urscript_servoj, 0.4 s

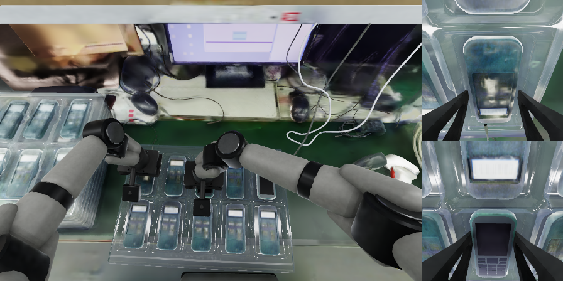R joints -49 -3 -72 -57 -50 -31 -65, 422 103 17, 0 0 -100, 4 100 0, 53. L joints -38 40 -40 -71 -100 -66 -23, 465 283 18, 8 1 -100, 6 100 2, 65. Camera 194 78 700, 48 1 -88, 1 -100 -1
servoj([-0.8579, -0.0582, -1.2625, -0.9866, -0.8752, -0.5359, -1.1284]) # right
rq_move(106) # right
servoj([-0.6577, 0.7004, -0.7018, -1.2394, -1.7422, -1.1467, -0.3979]) # left
rq_move(71) # left

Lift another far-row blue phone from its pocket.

servoj([-0.8561, -0.0656, -1.2614, -0.9771, -0.8786, -0.5364, -1.1279]) # right
rq_move(70) # right
servoj([-0.6555, 0.6993, -0.6996, -1.2381, -1.7431, -1.1390, -0.3914]) # left
rq_move(134) # left
